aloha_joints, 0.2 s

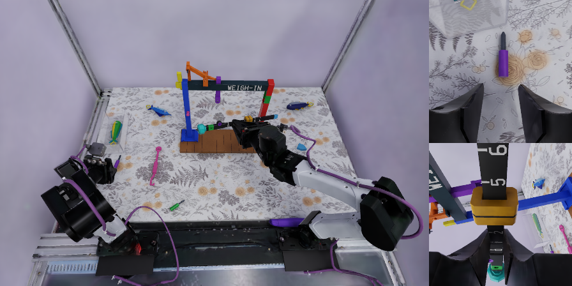R joints 40 70 39 17 22 101, 334 -68 244, 93 28 -22, -24 2 -97, 16. L joints 43 79 21 14 44 35, 280 421 41, 86 -17 -49, -20 -98 -1, 42. Camera -199 42 899, 57 -4 -82, -3 -100 2
[0.742, 1.387, 0.367, 0.251, 0.770, 0.603, 0.48, 0.696, 1.230, 0.679, 0.294, 0.391, 1.763, 0.18]

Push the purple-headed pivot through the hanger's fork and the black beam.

[0.739, 1.389, 0.361, 0.242, 0.757, 0.605, 0.47, 0.696, 1.230, 0.679, 0.294, 0.391, 1.763, 0.00]
